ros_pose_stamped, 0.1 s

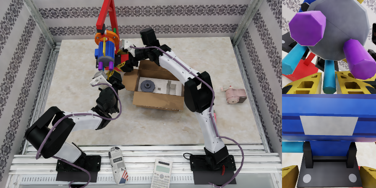R 441 120 210, 1 93 -36, 100 2 9, 72. L 364 147 217, 100 3 5, 0 -82 58, 14. Camera -169 3 956, 49 2 -87, 0 -100 -2
right_pose: {position: {x: 0.4407, y: 0.1205, z: 0.2096}, orientation: {x: -0.559, y: -0.606, z: -0.422, w: 0.378}}
right_gripper: {position: 0.0717}
left_pose: {position: {x: 0.3639, y: 0.1465, z: 0.2171}, orientation: {x: 0.654, y: 0.219, z: 0.693, w: 0.210}}
left_gripper: {position: 0.0143}

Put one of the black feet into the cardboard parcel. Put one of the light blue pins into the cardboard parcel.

right_pose: {position: {x: 0.4399, y: 0.1205, z: 0.2056}, orientation: {x: -0.561, y: -0.604, z: -0.420, w: 0.380}}
right_gripper: {position: 0.0679}
left_gripper: {position: 0.0074}
